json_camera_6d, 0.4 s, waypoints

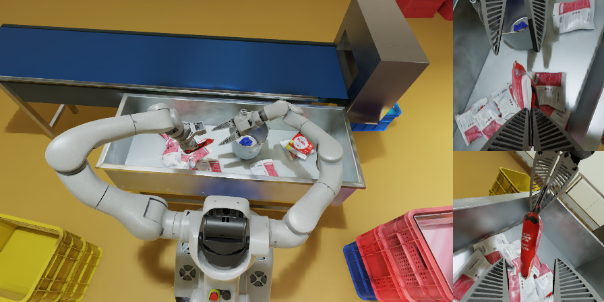R -44 -71 1210, -86 36 36, -43 -89 -13, 70. L -148 -27 1155, 16 22 96, 31 92 -26, 3. Camera 1285, 1 -53 -85
{"right": {"position": [-0.044, -0.071, 1.210], "rotation": [-0.276, 0.266, -0.924, -0.433, -0.892, -0.128], "gripper": 0.070}, "left": {"position": [-0.148, -0.027, 1.155], "rotation": [0.939, -0.336, -0.074, 0.307, 0.915, -0.261], "gripper": 0.003}}

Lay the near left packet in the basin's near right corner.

{"right": {"position": [-0.086, -0.053, 1.228], "rotation": [-0.274, 0.224, -0.935, -0.491, -0.869, -0.065], "gripper": 0.070}, "left": {"position": [-0.148, -0.027, 1.155], "rotation": [0.939, -0.336, -0.074, 0.307, 0.915, -0.261], "gripper": 0.000}}
